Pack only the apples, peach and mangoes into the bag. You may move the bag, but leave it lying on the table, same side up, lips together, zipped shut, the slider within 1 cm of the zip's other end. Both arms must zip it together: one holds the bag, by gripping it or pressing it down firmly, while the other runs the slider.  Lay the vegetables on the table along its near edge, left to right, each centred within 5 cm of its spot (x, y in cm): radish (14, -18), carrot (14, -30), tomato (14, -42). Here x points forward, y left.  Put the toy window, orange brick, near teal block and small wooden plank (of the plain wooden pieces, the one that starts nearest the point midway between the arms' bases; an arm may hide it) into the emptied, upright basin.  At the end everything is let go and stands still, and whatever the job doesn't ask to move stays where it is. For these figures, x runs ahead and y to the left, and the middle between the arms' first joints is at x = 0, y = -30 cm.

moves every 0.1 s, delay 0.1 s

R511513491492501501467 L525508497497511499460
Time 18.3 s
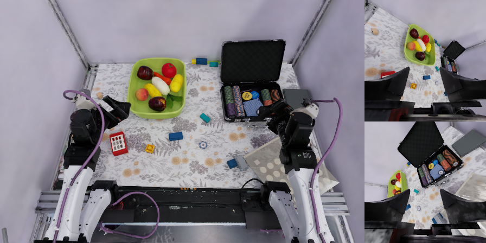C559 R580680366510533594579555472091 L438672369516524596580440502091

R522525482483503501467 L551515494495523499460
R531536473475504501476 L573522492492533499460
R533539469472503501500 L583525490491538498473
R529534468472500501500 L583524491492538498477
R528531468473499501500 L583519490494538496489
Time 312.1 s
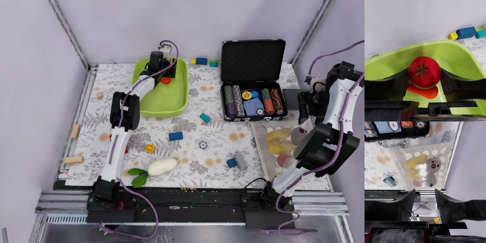C559 R617690362498598519600502499059 L475725468526547584596499471080

L502409456505503498490
L510413448507505497490
L525432437506509497490
L539448433507512497490
L548460431507515497490
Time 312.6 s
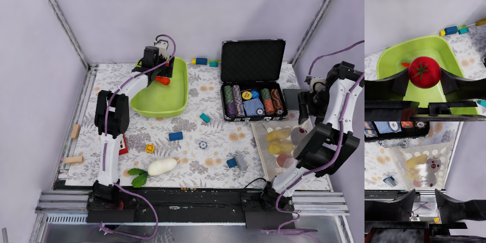C559 R617690362498598519600502499059 L475706449527550582595500468080

L549466430507516496490
L546464431508516496490
L544460433509515495490
L543458433510515494490
L544459433510516494490
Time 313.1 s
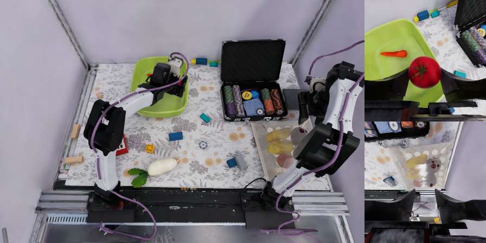C559 R617690362498598519600502499059 L491705420542553574587499451080

L542464431509516494490
L540469431508517494490
L537473429507518494490
L536475428506518495490
L535476427506519494490
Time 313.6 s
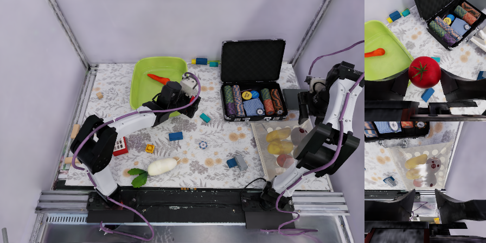C559 R617690362498598519600502499059 L506702392558550565575499434080

L535477426505520494490
L534480425505521494490
L533482425504521494490
L533484425504521494490
L533487424504520494490
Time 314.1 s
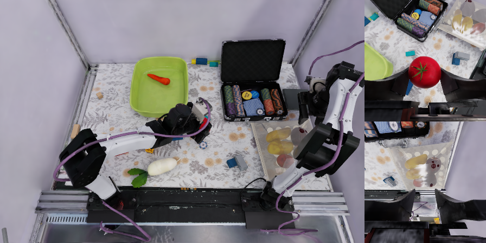C559 R617690362498598519600502499059 L519701362573549548555499417080

L530494431503518494490
L528502437503515494490
L523513452503510494490
L520522463502507494490
L518529477502503494490
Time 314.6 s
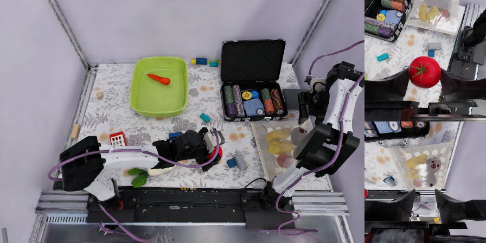C559 R617690362498598519600502499059 L529707335583548529533500406080

L515532486501500495490
L513524495501498493490
L514515499502498492490
L514511502502498491490
L513512502501498491490
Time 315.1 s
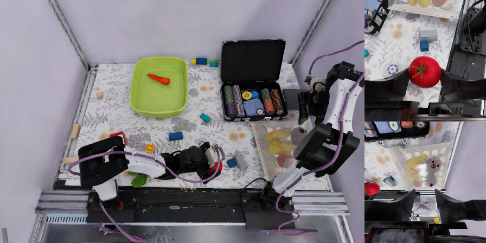C559 R617690362498598519600502499059 L530724330583550526530500404080

L511505501501498492490
L510497501501498493490
L508493500500498495490
L507493500500498496490
L506494499500498497490
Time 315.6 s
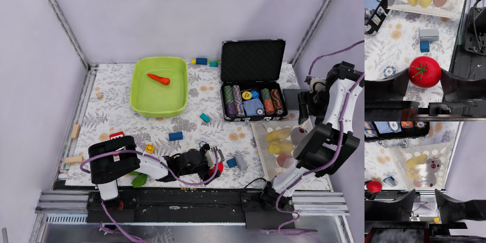C559 R617690362498598519600502499059 L531727330585546527530501405080

L506495499500498497490
L506495499
L505496501
L503497502
L503496502
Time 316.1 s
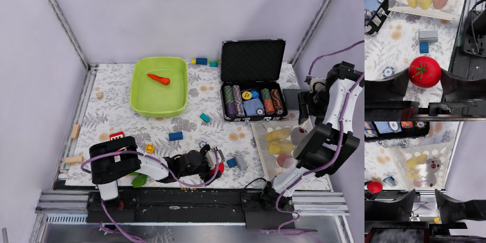C559 R617690362498598519600502499059 L532727330585545528531500405080

L503496501
L503497501
L503497501
L503497501
L503497501
L502498500
hold
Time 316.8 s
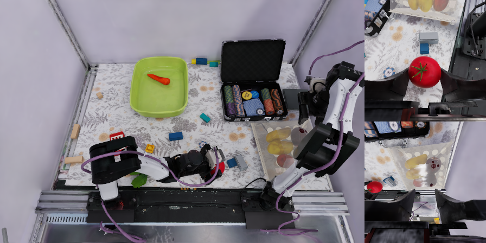C559 R617690362498598519600502499059 L533726330585544529532500405080

hold
hold
L500500500500501500514
L500500500500501500511
L500500500500501500509
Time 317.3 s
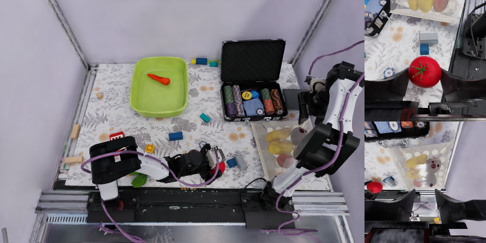C559 R617690362498598519600502499059 L533726330585543529532500405085

hold
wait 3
L492483497
L484466494
L477450495499499500500
L471438496499498500500
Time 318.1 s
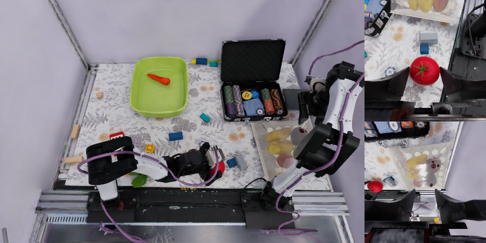C559 R617690362498598519600502499059 L532722330586543529532500405090

L464445513492489502500
L459459529486482506500
L457475551479473506500
L455487562475468505500
L456500565474466503500
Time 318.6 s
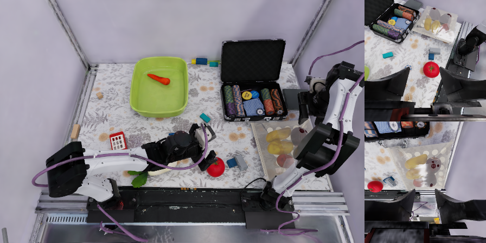C559 R617690362498598519600502499059 L523697340583540540547490412090

L458504565473465501500
L462503565474464498500
L465504566474464497500
L465506567474463496500
L464506567475463496500
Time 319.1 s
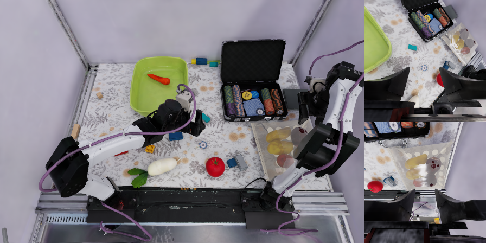C559 R617690362498598519600502499059 L508694369563550560578467446090

L462505567476462495500
L460505567477462494500
L456507565477462493500
L454509564478461492500
L452511562479461492500
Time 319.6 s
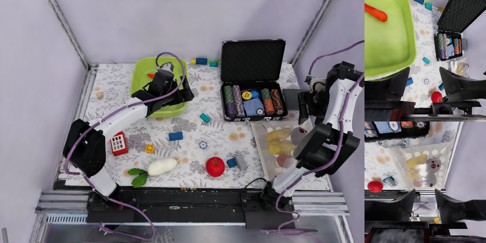C559 R617690362498598519600502499059 L495692398539559570587450494090

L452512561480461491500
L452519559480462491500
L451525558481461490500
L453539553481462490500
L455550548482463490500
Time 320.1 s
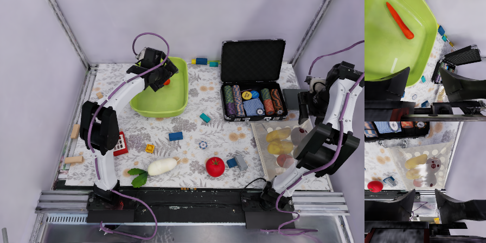C559 R617690362498598519600502499059 L479694426517568572570441539090

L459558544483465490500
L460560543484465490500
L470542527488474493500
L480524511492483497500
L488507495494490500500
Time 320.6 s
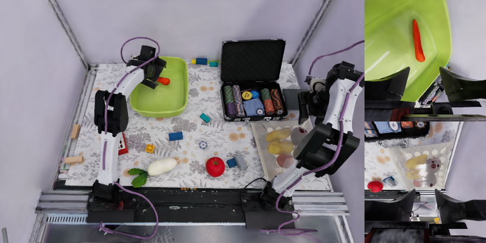C559 R617690362498598519600502499059 L466714444502577564542442570090

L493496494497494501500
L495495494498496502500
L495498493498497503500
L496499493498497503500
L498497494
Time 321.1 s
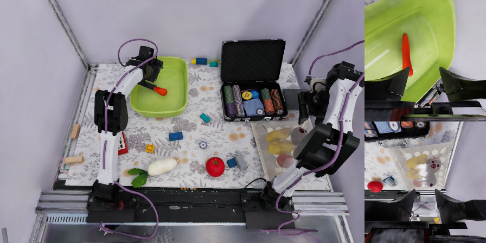C559 R617690362498598519600502499059 L464715444499579561537443574090

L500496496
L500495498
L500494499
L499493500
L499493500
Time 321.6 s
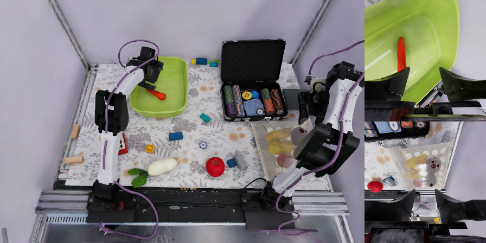C559 R617690362498598519600502499059 L463716443496580560537445575090

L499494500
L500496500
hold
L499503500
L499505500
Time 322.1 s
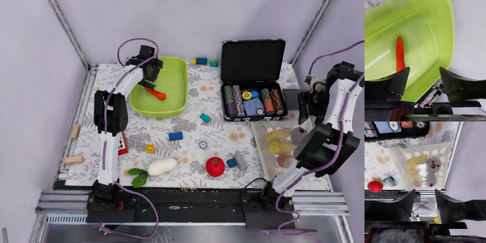C559 R617690362498598519600502499059 L463713443497579561536444574090

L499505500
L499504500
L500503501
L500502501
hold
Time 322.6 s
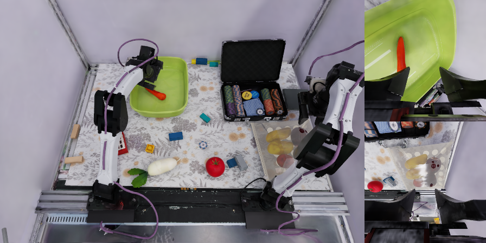C559 R617690362498598519600502499059 L463714443497579561537444575090

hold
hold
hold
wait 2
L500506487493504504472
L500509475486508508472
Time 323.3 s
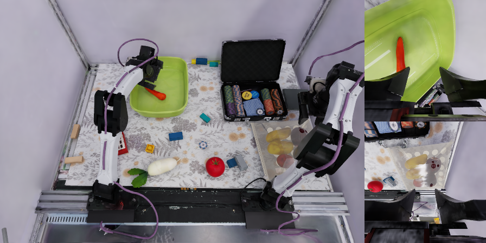C559 R617690362498598519600502499059 L463714443497579561536444574086

L500513463479511512479
L501513457476514514500
L504527457475515515500
L504546455473515516500
L503559466477511513500
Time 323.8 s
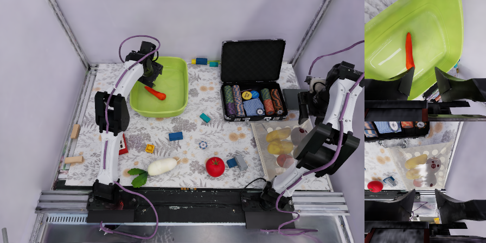C559 R617690362498598519600502499059 L464712435494587549548459578062

L501561479483507510500
L499553491489504506500
L499547498493503505500
L499537499495503504500
L499531498495502504500
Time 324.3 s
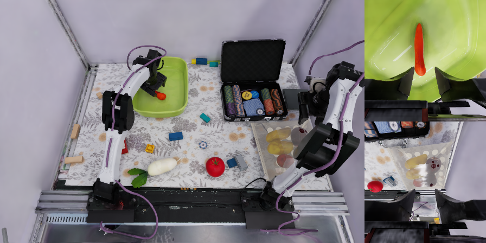C559 R617690362498598519600502499059 L465726430492593537555473579062

L498524496495502503500
L498520495496502503500
L498518495496502503500
L498518495496502503500
L498516495496502503500
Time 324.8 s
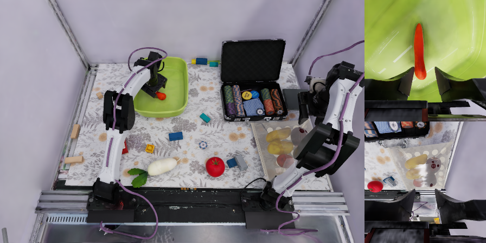C559 R617690362498598519600502499059 L465729431491593536556474579062

L498514496496501503500
L499507497498500502500
L500500498
L499500498
hold
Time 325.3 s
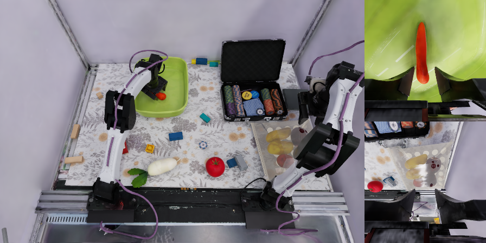C559 R617690362498598519600502499059 L465733430490594534557477579062

L499500498
hold
L499500498
hold
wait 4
L500500499499500500460
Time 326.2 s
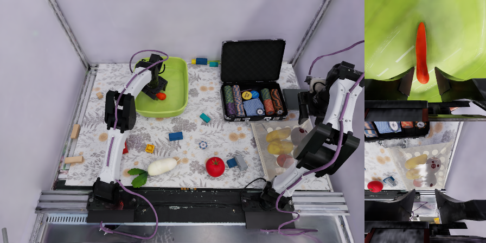C559 R617690362498598519600502499059 L465733430490593534557478579062

L500500499499500500460
L501500501500500499469
L502498504502500499489
L503498505502500498490
L503498504502500499490
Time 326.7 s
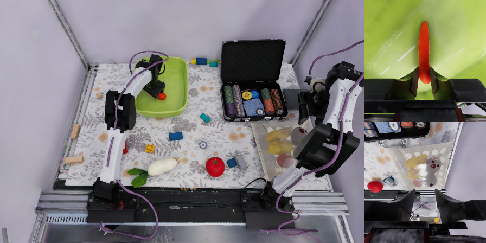C559 R617690362498598519600502499059 L464733428489594532558480579031

L503498504
L502498504
L502490502
L502483500
L502464491
L503446483
L507427467
L513409455503500498490
L517400446505501498490
L517405437504502499490
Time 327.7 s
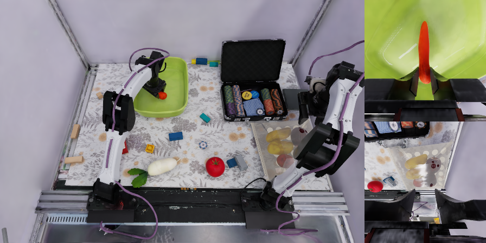C559 R617690362498598519600502499059 L467720421489594531559481579031

L516430427500509502490
L516453420497515505490
L517476415495525507490
L519486414496533508490
L520490416498540508490
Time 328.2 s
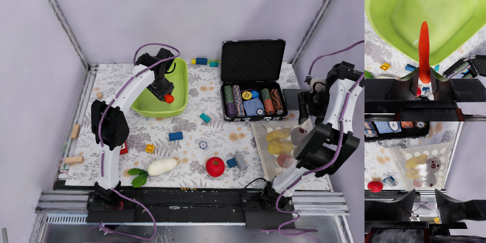C559 R617690362498598519600502499059 L478699396493594533571482568031

L522489420500544507490
L524489424502547505490
L525491425502548504490
L524494425502548504490
L524495425501548504490
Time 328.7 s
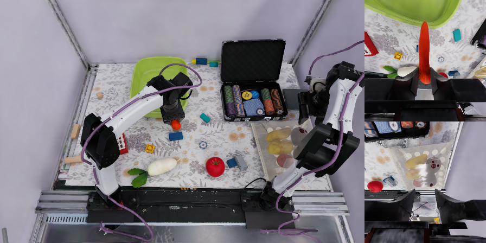C559 R617690362498598519600502499059 L489699366500595531597493521031

L524497424500548504490
L524498424500548504490
L520509429499545504490
L517519434499541504490
L508534453499530502490
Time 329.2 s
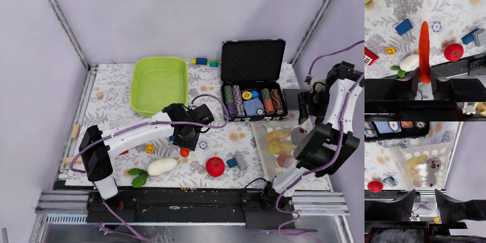C559 R617690362498598519600502499059 L500701338509596528593501464031

L504544469499521500490
L501548485499512497490
L503545493499508495490
L507538498500505493490
L508534499500504494490
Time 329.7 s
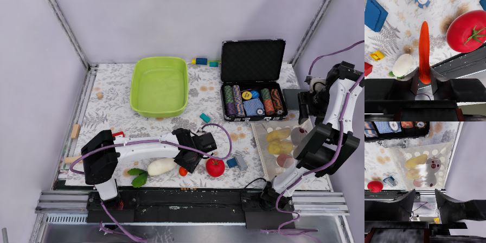C559 R617690362498598519600502499059 L500720327509597524583506444031

L507533499500503495490
L504535498499502496490
L502526497499502497490
L502514497499502497490
L503504498499502497490
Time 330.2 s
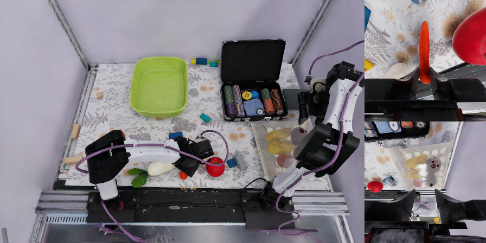C559 R617690362498598519600502499059 L500731328512596525582504443031

L502502497498502498490
L499502496498502499490
L498502496498502500490
L497502496
L497501497
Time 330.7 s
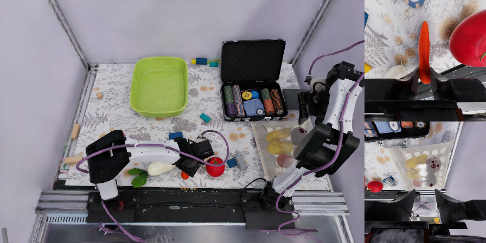C559 R617690362498598519600502499059 L502732328514596525582502443031

L498500498
hold
hold
hold
hold
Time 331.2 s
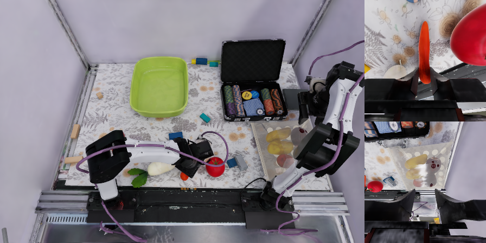C559 R617690362498598519600502499059 L501733327514596523581502442031

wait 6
L500499500500500500522
L500499500500500500522
L500499501500500500519
hold
hold
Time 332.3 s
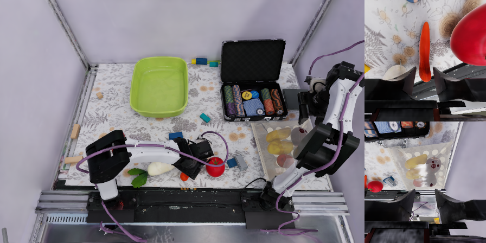C559 R617690362498598519600502499059 L501733327514596523581502442052

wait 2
L500491499
L499483498
L498463496
L500445496
L495431498501499498500
L486428499501498498500
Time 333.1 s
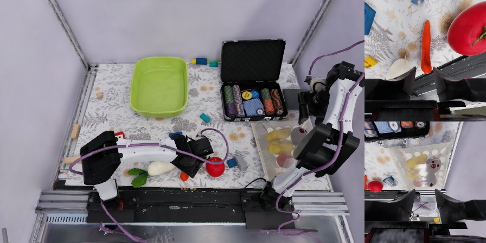C559 R617690362498598519600502499059 L500723327515596523581501442052

L460442509502492500500
L439457519502485501500
L423481531503477503500
L415501536504472504500
L413517536505470506500
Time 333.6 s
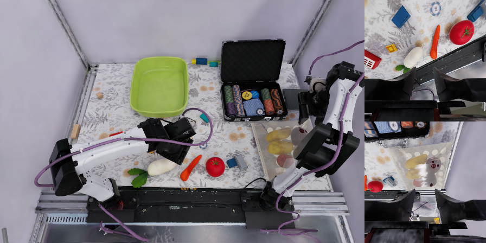C559 R617690362498598519600502499059 L485701332519594530589496454052

L417522537505469505500
L421520540506468504500
L424518543508469502500
L427517544509470502500
L427518545509471502500
